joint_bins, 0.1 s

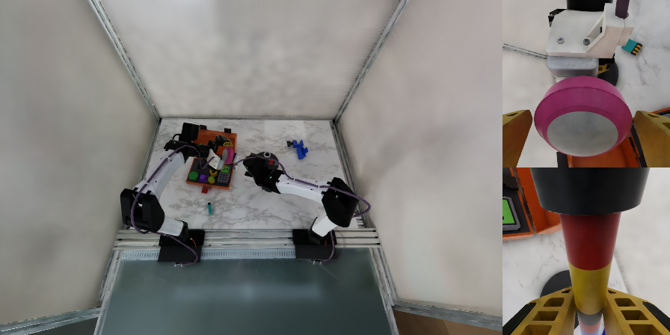R joints 55 91 58 -2 33 -39, 332 -6 178, 84 23 -49, 54 -37 75, 21. L joints -12 83 70 -41 51 108, 307 96 245, 17 -85 -51, -58 33 -75, 92. Camera -172 13 969, 50 -2 -87, -1 -100 2

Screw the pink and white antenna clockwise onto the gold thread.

128 128 130 126 129 129 0 128 128 128 128 128 128 255
